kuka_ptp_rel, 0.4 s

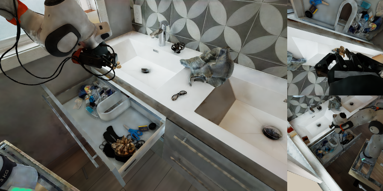R joints 15 2 -20 -144 13 173 -16, 572 -57 76, 46 -3 -89, 1 100 -3, 29. Camera 101 -487 447, 62 35 -70, 44 -89 -5

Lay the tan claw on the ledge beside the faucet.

PTP_REL {A1 -2.95, A2 5.82, A3 4.86, A4 6.72, A5 0.77, A6 3.47, A7 -8.13}
GRIP(0.2)
